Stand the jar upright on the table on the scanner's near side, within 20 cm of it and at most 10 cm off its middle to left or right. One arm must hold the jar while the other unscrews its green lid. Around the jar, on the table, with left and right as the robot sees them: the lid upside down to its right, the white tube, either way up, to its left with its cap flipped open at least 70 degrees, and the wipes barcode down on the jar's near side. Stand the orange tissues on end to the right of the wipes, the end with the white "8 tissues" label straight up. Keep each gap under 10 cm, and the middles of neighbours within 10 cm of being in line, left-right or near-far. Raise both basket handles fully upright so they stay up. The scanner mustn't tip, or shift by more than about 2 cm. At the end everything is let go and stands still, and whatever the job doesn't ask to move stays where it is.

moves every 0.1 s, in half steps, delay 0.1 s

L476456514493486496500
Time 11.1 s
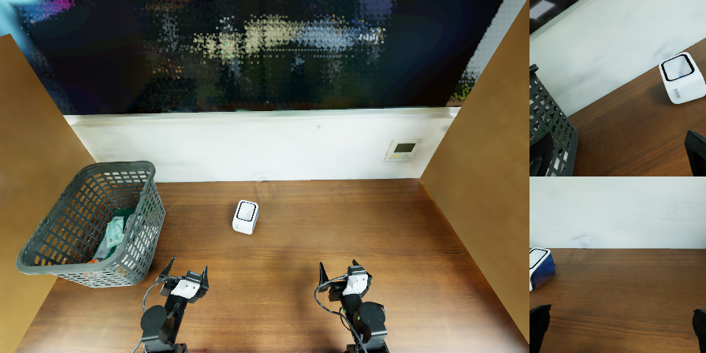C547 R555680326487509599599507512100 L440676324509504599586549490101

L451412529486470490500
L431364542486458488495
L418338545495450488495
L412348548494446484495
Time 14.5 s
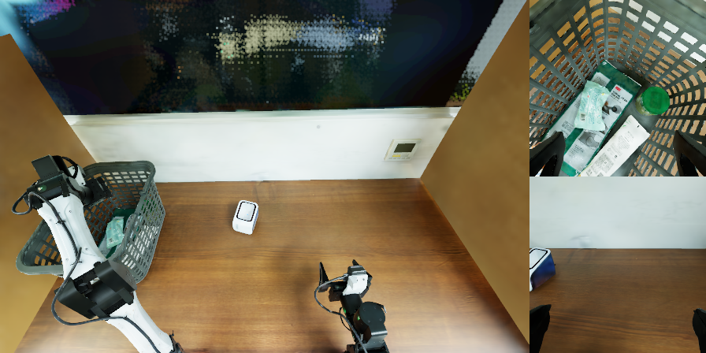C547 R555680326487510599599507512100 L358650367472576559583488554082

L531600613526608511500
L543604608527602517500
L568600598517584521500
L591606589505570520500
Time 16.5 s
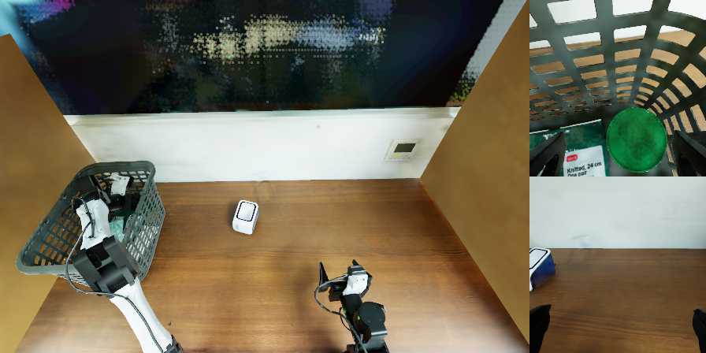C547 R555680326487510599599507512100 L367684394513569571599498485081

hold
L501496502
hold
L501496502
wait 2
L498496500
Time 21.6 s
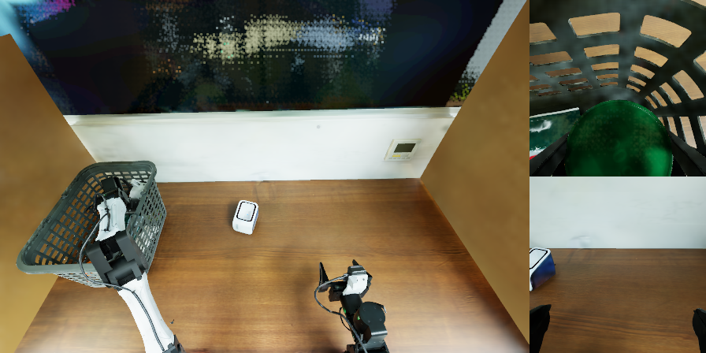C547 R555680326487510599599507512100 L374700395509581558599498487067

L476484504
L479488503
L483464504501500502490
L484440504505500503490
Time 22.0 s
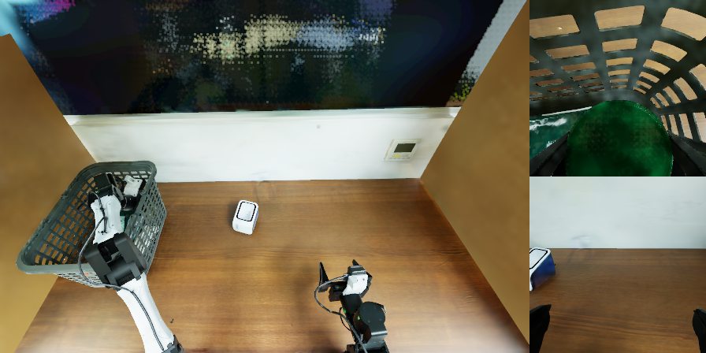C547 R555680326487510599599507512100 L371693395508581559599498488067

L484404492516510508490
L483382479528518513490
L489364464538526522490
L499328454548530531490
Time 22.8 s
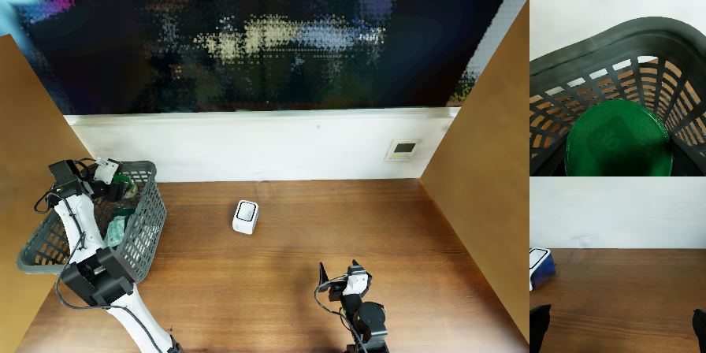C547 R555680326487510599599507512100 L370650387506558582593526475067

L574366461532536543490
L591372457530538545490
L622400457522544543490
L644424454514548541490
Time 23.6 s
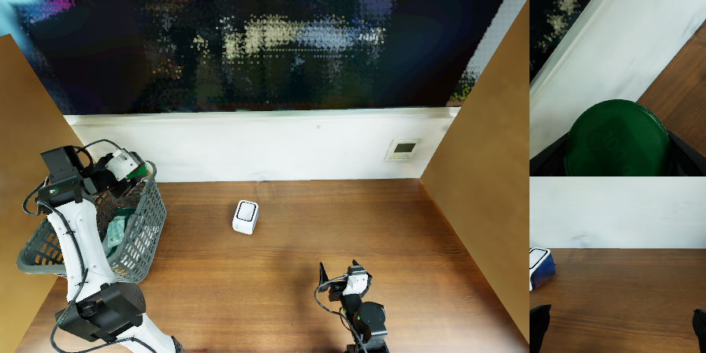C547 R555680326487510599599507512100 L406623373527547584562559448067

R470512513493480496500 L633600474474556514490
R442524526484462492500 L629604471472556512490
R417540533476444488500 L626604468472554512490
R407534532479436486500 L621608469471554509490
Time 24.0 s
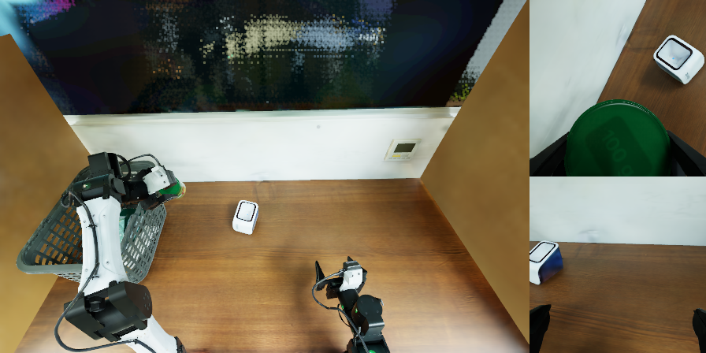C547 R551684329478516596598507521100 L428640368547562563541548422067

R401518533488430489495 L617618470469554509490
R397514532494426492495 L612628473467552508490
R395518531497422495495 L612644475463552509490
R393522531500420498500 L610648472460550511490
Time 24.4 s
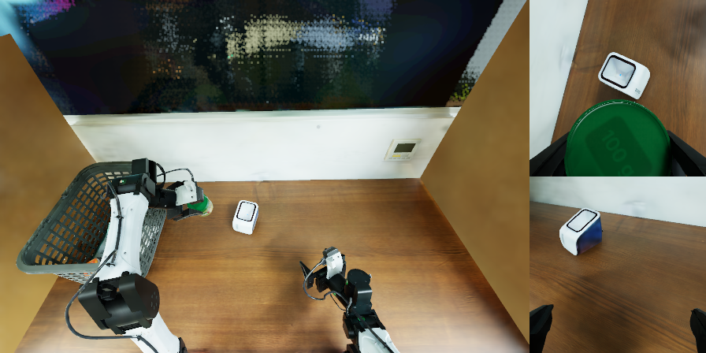C547 R537692336450530582586507550096 L448655362559572537516534407067

R389520532507416504500 L609644468462550511490
R385524531512412509500 L608642466464548511490
R377532529516406517500 L608642464464548511490
R371536527521402522500 L607644459464548511490
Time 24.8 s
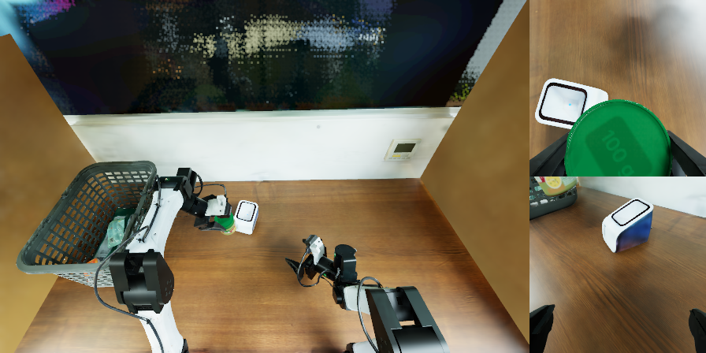C547 R522699346423528557562509578094 L467675358562579507489517402067

R375540520522404526500 L584640463470552511490
R381538513524408529500 L557630469479556509490
R413532494517434521500 L526604486492546506490
R442528477507458512500 L511578499501538502490
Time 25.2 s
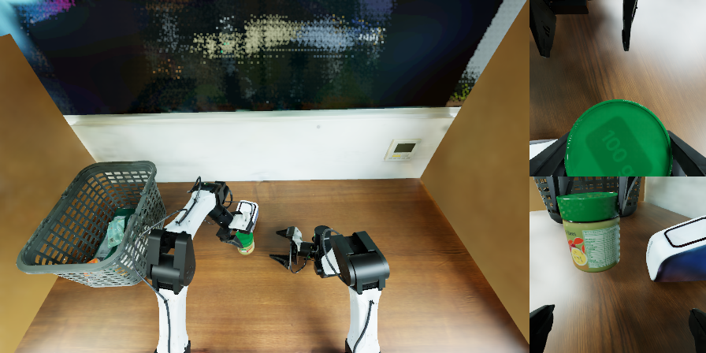C547 R504708355403514521522505597094 L481696352556580477464498407067

R471512474502476507500 L504552501506524501490
R484502483503486503500 L506540501504518499490
R490498489501490502500 L507534498502512500490
R490496491501492502500 L506534491498510501490
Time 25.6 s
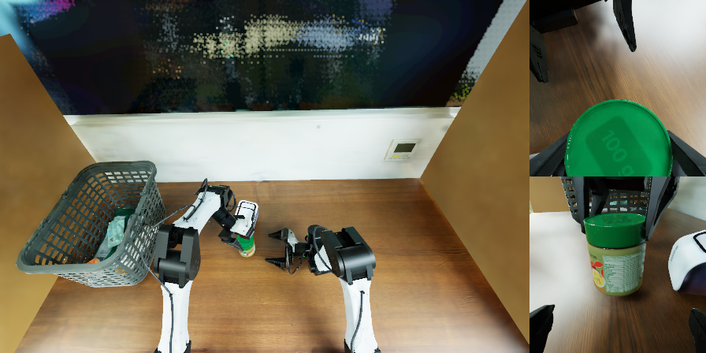C547 R500711353401510511511503599094 L480702353553581474455501411067

R490498491501492502500 L505532489496508501490
R490498491502494500500 L505532487493506502490
R492500492 L506532485491506502490
R495500495 L506530485491506502490
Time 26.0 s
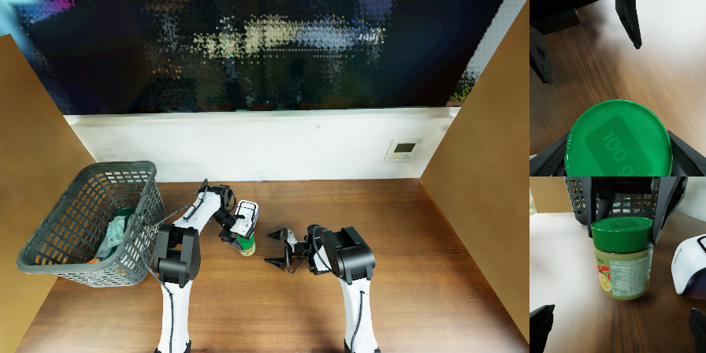C547 R499710352401510509509503600094 L481703354553581475454503411067

L506530485491506502490
L503526486493504502490
L502516490
L501506496
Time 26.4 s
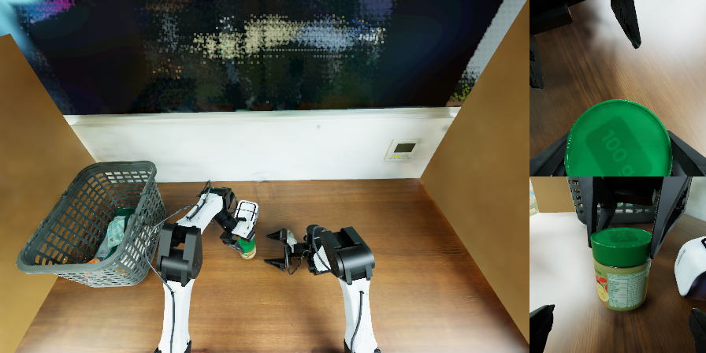C547 R498710352401509508508503600094 L481706352552581472452500412067

hold
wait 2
R481502501
R465508501
R450512504
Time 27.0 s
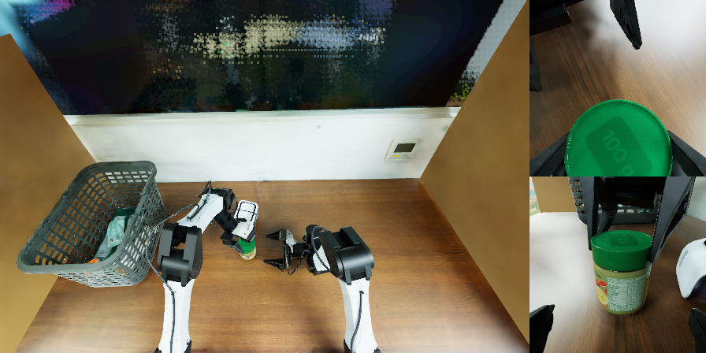C547 R497710351401509506506501600094 L481706352552581472452500412067

R448520509494506499500
R453520515492508498500
R454518517492510500500
R461516517494510500500
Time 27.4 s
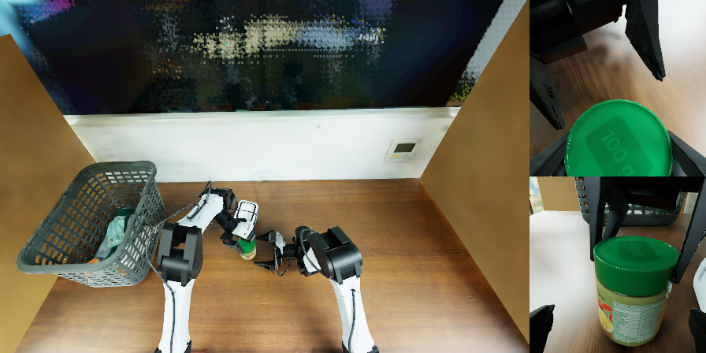C547 R487712351400509503503499600094 L481707352552581471452500412067

R463518517492510498500
R471516517492510498500
R475514518494510499500
R482514516494510499500
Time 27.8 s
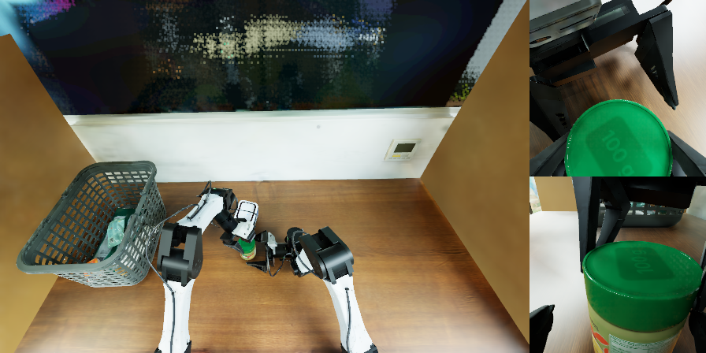C547 R481713351400509503503500600094 L481707352552581471452500412067

R486512513494508499500
R491508512496508499500
R495508513496508499500
R497508512496508499500
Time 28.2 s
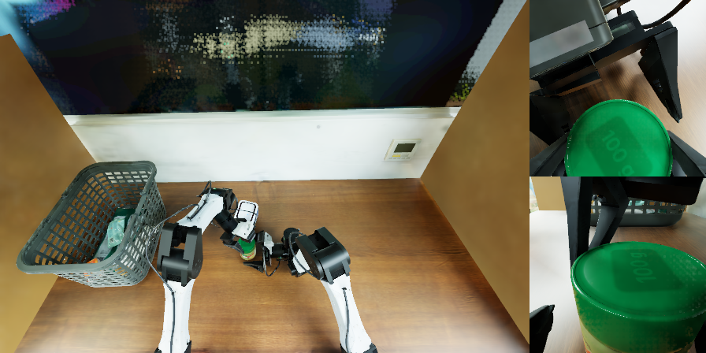C547 R478714351400509504504500600094 L481707352552581472452500412067

R499508510494508499500
R501508511494506499500
R501508511496506501500
R501508511496506501500
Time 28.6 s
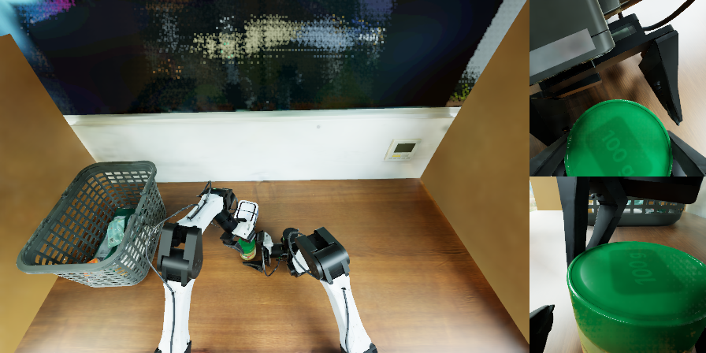C547 R477714352401509504504500600094 L481707352552581471452500412067

R502506507496506499500
R503502505
R501498504
hold
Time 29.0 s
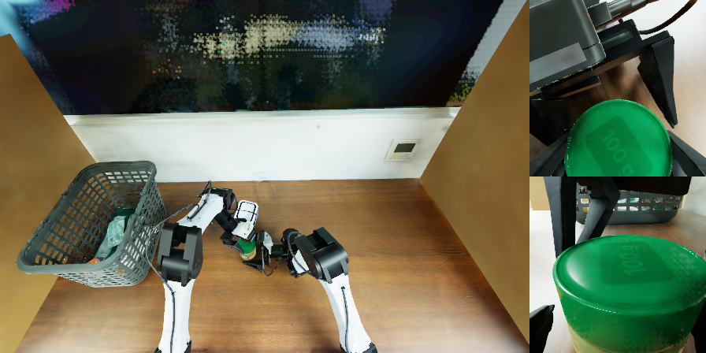C547 R478716353401509507507502600094 L481707352552581471452500412067

R502498500500500500460
R500498498500500500460
R500498498500500500477
R500498498500500500485
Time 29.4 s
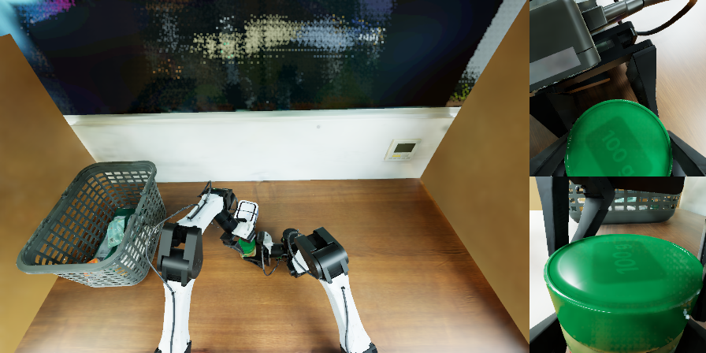C547 R478716353401510508508502600066 L481707352552581471452500412067

R500498498500500500485
R500498498500500500485
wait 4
L500500500500492500490
L500500502500482500490
R500494502 L498496501500464500490
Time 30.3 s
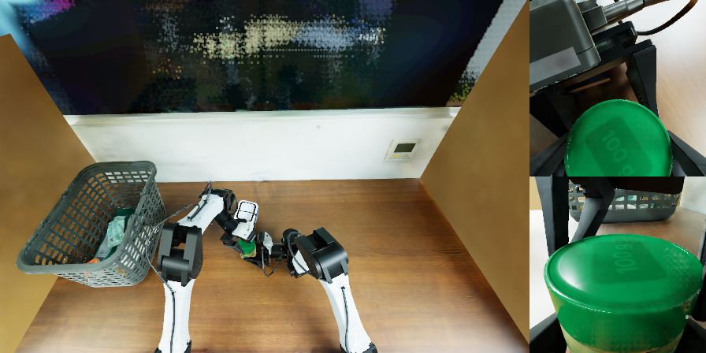C547 R478716353401510508508503600066 L482707351552580471453499412067

R499492504 L497494503500448502490
R499492504 L499494504496434501490
R499492504 L500492506494424499490
R499492504 L499494506492416498490
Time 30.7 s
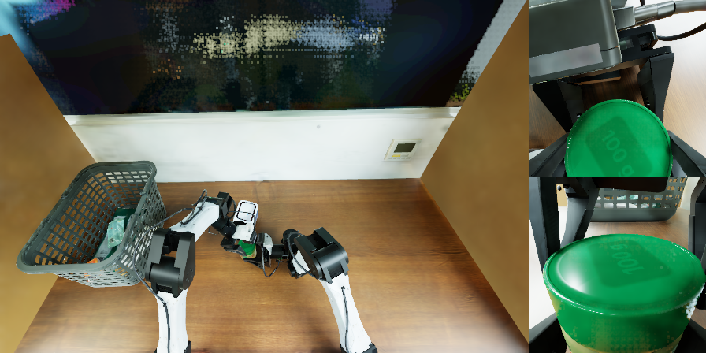C547 R478717352401510508508500600066 L482707351557581487474503403067

R499492504493500502490 L498494508490412498490
R497492503493500502490 L494494509488410499490
R497492503493500502490 L494494509489408501490
R497492503 L492494508489410503490
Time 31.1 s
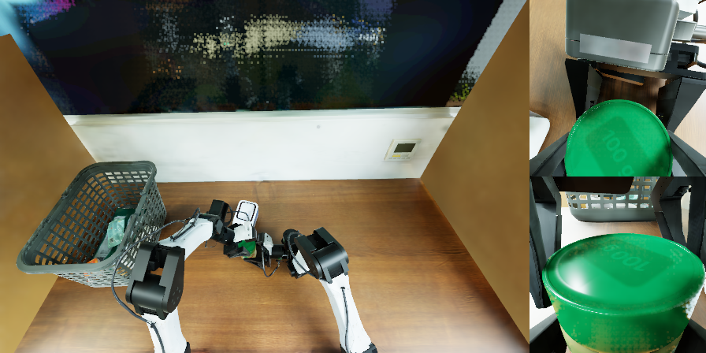C547 R478716353401510508508501600066 L482707352560579511515503401067

R497494503 L490496506490412506490
R497494503 L490496506492422506490
R498494501 L489498503495428505490
R498496501506498500490 L489498501497440505490
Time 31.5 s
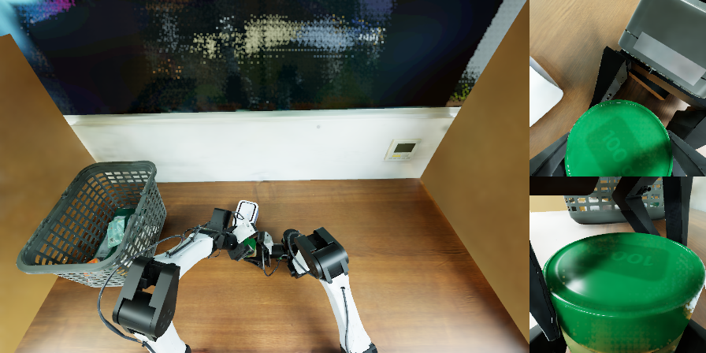C547 R478716353401510508509506599066 L482707354551580532554499416067

R498496501508498500490 L490498499497448505490
R498494501508498500490 L490498499499462506490
R498494500510498501490 L490496498499470504490
R498496500510498501490 L493498496501482504490
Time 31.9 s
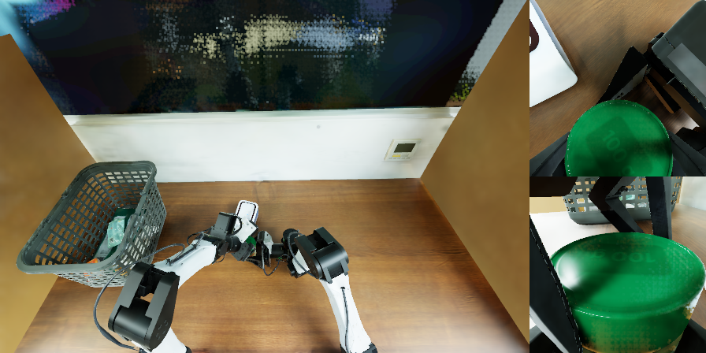C547 R478716353401510508509507599066 L482707354541581542573499431067

R498496500510498501490 L493498496501488504490
R498496500508498500490 L493494494501492504490
R500496498508498500490 L493492494501494502490
R500498498506498500490 L493484494
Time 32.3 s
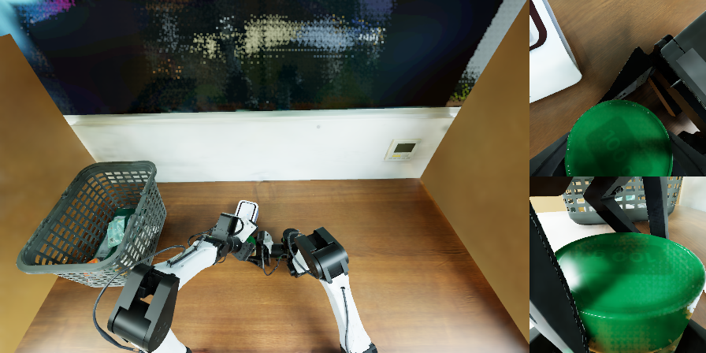C547 R478716353401510508508505600066 L482707355539581544576499435067

L495476495
L495466497
L496456499
R503500505 L499456506506498501490
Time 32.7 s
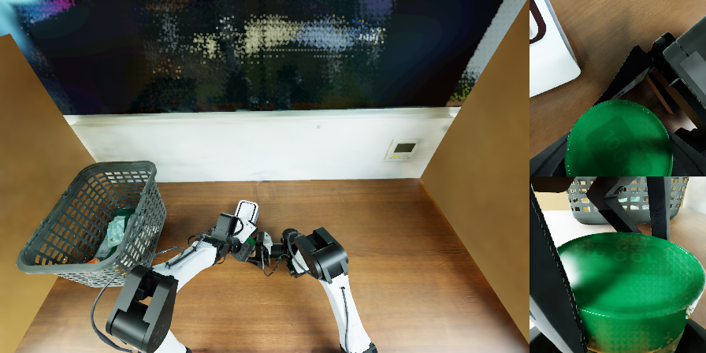C547 R477716352401510506506503600065 L481706353538582543576498435067

R504500507 L499460510508498502490
R504500507 L499466510508498502490
R504500507 L499468510508498500490
R502500507 L499468510508498500490
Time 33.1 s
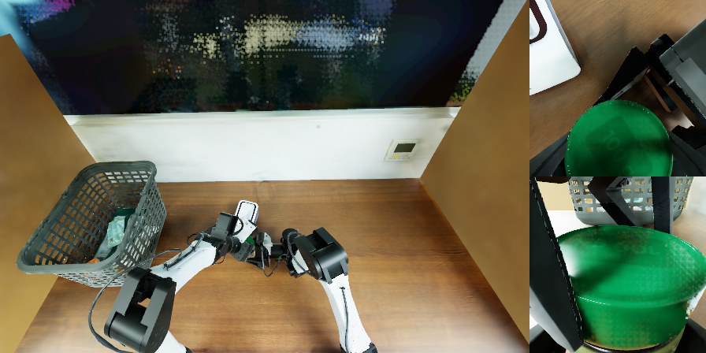C547 R477715352401509504505502600065 L481705353537583542576498435067

R501502504 L499468510508498500490
R501504504 L499470510506498500490
R501508502 L500478508
R502508500 L500488506
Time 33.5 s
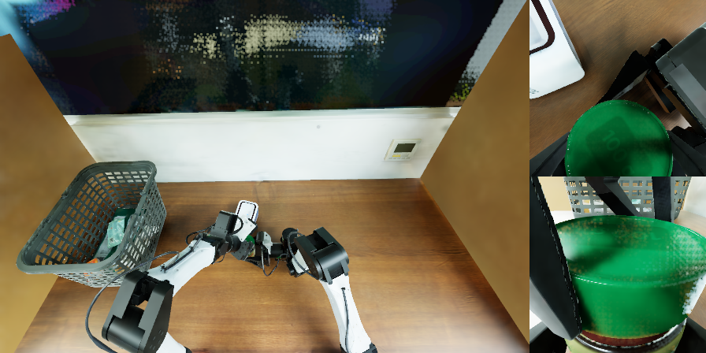C547 R477715352401509506506501600065 L481702353537582544577500436067

R500506498 L501494504
R501506496 L500496502
R501506496
R501506494
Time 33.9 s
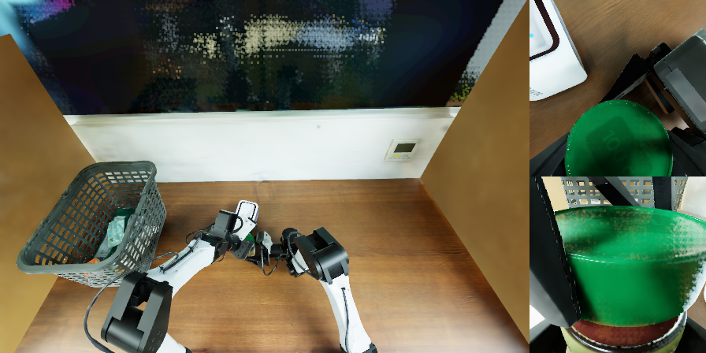C547 R477715353401510507507501600065 L481702354537582544577500436067

R501506494498498500527
R501506496498498500527
R501506494498498500518
R501506496
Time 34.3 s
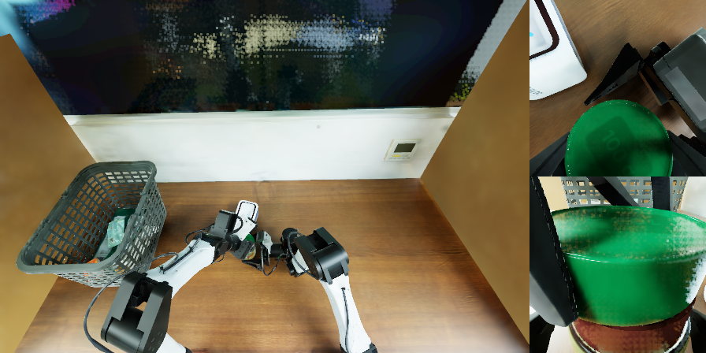C547 R477715353401510507507501600090 L481702354537582544577500436067

R501506496
R501506496
R532498496
R564490493
R589482490 L499470504
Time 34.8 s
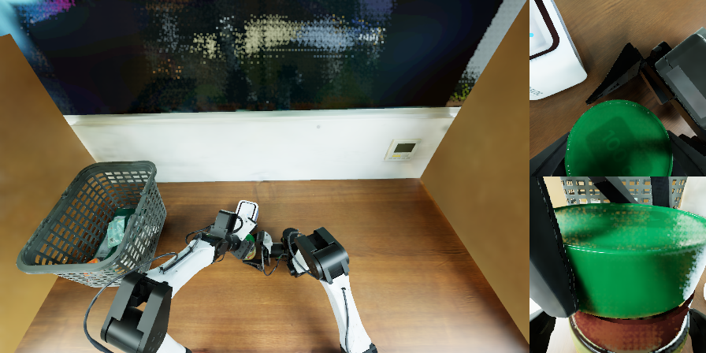C547 R479715353401510508508503600090 L481701354537582544577500436067

R596468489 L497440505501500496490
R560474484507494504500 L472434528504494462490
R527482482507492504500 L448446549504490429490
R498446475505498505500 L444468533484484407490
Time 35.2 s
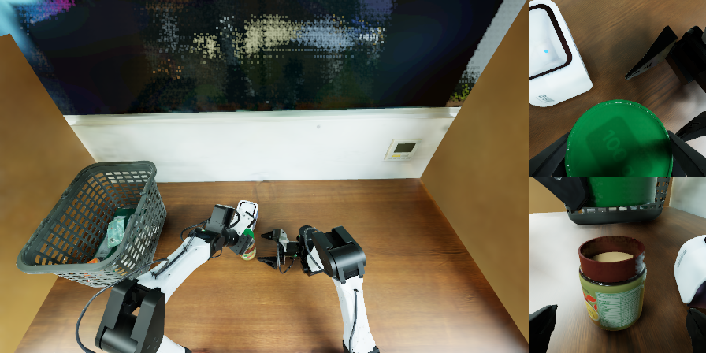C547 R492712354401510510511504599090 L478692358543576549578496438067

R487398472504506509500 L467490494462488397490
R481356479506516516500 L500496461443492393490
R474348481501520519500 L506492452433492390490
R473368483492524523500 L507484448425492390490
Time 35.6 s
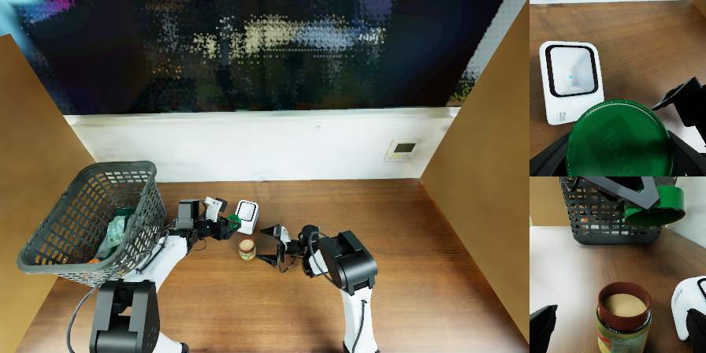C547 R491694350401503513513498599090 L470682363568552552573455449067

R476380488490526524500 L503480447416494392490
R471426501487520517500 L500480444405500395490
R466466514487514509500 L494478443398506398490
R475496516489510503500 L496498451418510425490
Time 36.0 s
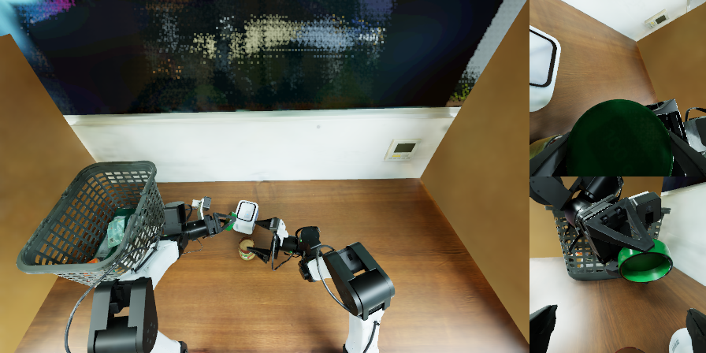C547 R486676348403493522522500598090 L469673360586525545541414470067

R484498514495508503500 L500520459436510453490
R491500510498506501500 L502534469457508475490
R492500508 L497536479473506485490
R492500506 L496538484480504491490
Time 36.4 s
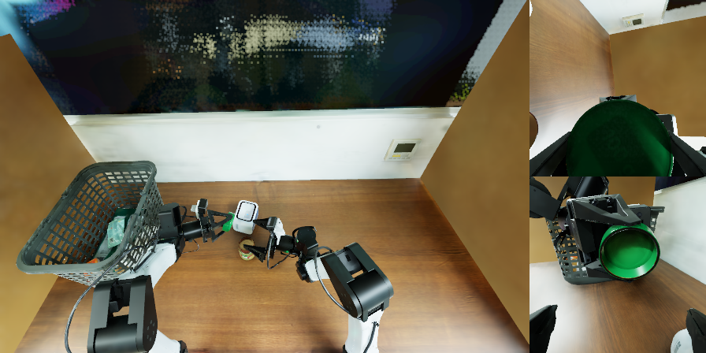C547 R484676349403493525525503597090 L469669356592514537519402491067

R493500504 L493538486483502494490
R495502503 L494532490486500497490
R495504503 L495518495494500499490
R497504503 L499508498
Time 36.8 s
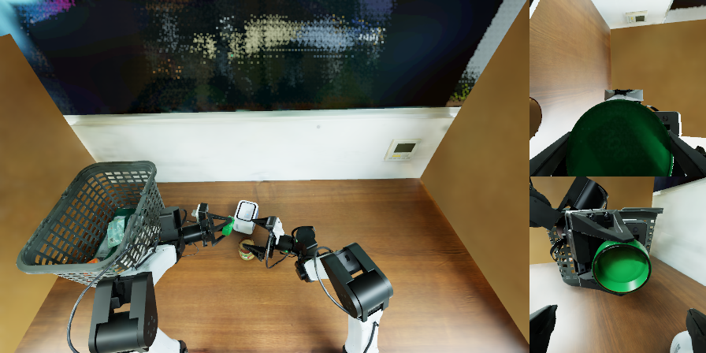C547 R484675349404492526526503597090 L469673355592514535516401499067

R500506502 L498504500
R500508500
R500508500
R500508500
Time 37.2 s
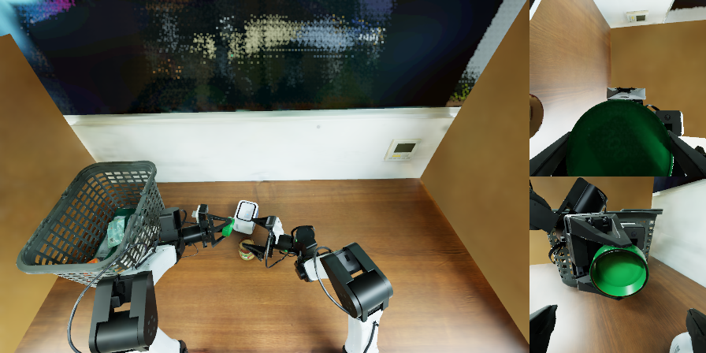C547 R483675349404492526526503597090 L468674355593514535515401500067

R500506500
hold
hold
hold
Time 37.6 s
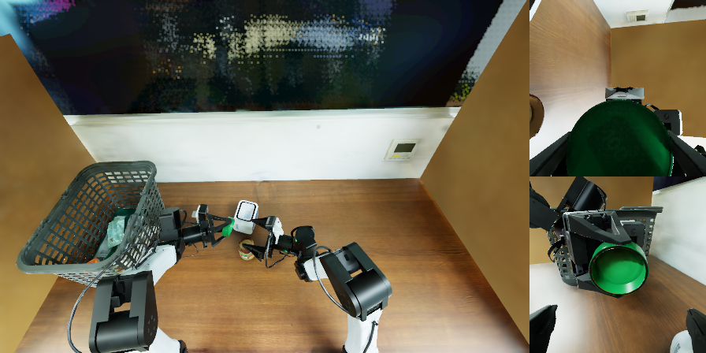C547 R483676350404493526526503597090 L468674355593514535515401499067

R483500502501502504500
R466498504501504511500
R455496507501506513500
R453492513499508512500
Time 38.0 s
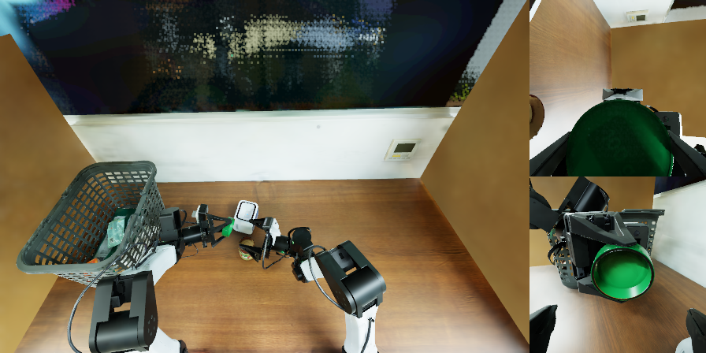C547 R480676349404490526525503597090 L468674355593514535516401499067

R458488518500508508500
R462484521502508507500
R466486520501508504500
R468490519500506502500
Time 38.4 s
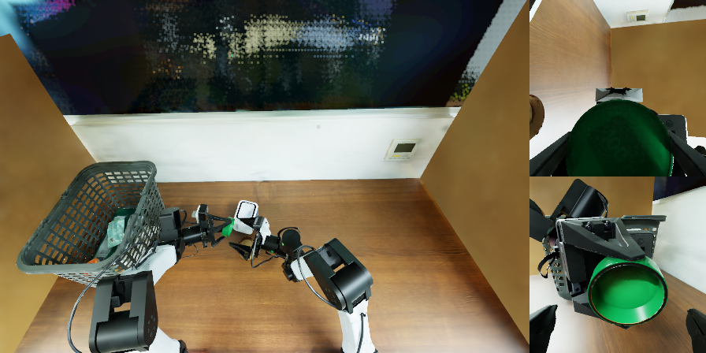C547 R472675351405486527527504596090 L468674355593514535516401499067

R473492516
R478492515
R482494512
R485496509
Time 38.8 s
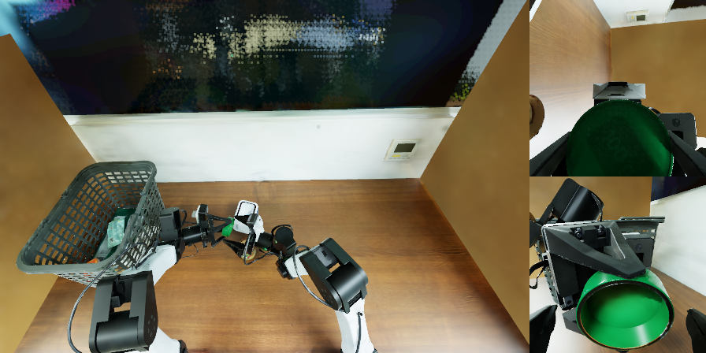C547 R467674353405486529528505596090 L468674355593514535516401499067

R490498506
R493498504
R495498505
R497498503
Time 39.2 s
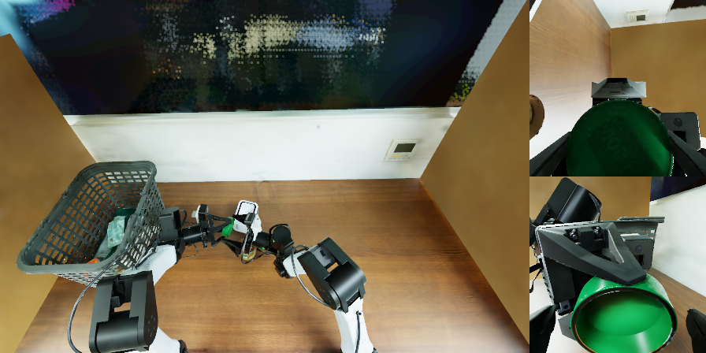C547 R466674353405486529529505596090 L468674355593514535516401499067

R497498503
hold
hold
R498498501502500500492
R500498500502500500492
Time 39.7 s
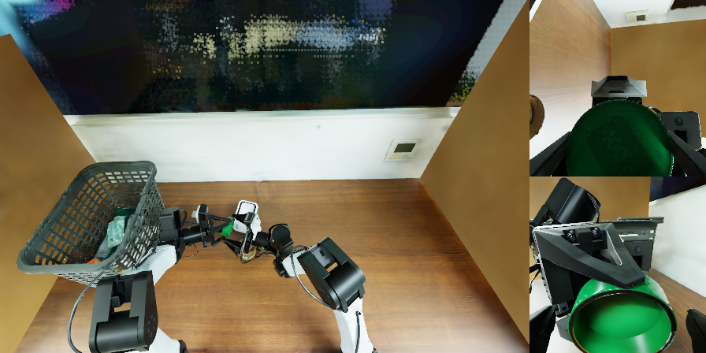C547 R466674354406486529529505596089 L468674355593514535516401499067

R500500500502500500484
R500500500502500500484
R500500500502500500484
R500498498502500500484
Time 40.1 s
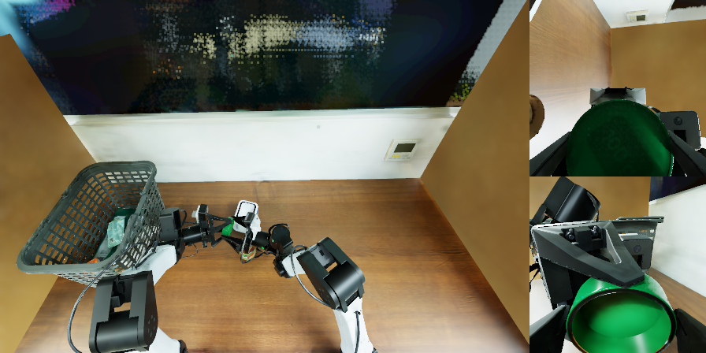C547 R465674354405486529529505596069 L468674355593514535516401499067

R500496498502500500487
R500496500502500500488
R500496500502500500492
R500496500502500500492
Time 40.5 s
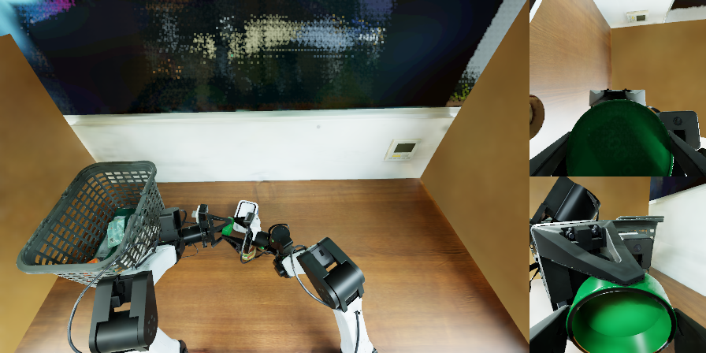C547 R465674354405486529529505596067 L468674355593514535516401499067

R500496500502500500492
R500496500
R500496500
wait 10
L500500500500500500526
L500500500500500500526
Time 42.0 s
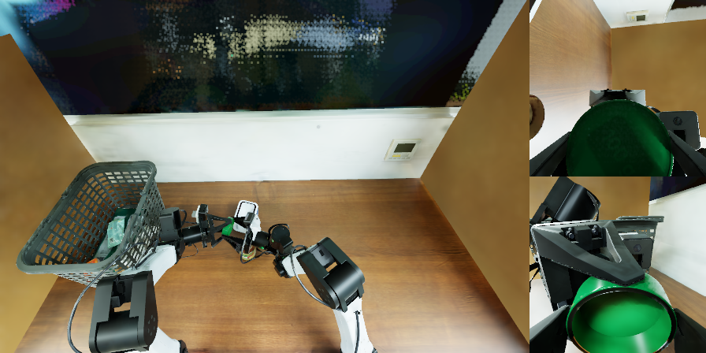C547 R465674354406485529529505596067 L468674355593514535516401499071

L500500500500500500517
R500506498
R500506498
R500506498
R500506498
R502506499
R530510489
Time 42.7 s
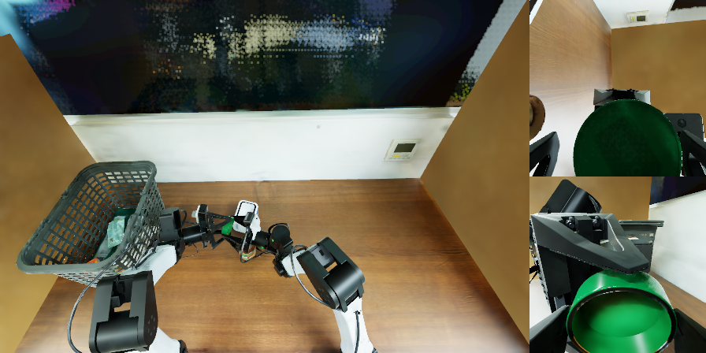C547 R465673354406485529529502596067 L468674355592514535516401499091

R557514479
R573532496491516502490
R580534525488532505490
R571548563475556494490 L461464509509484513500
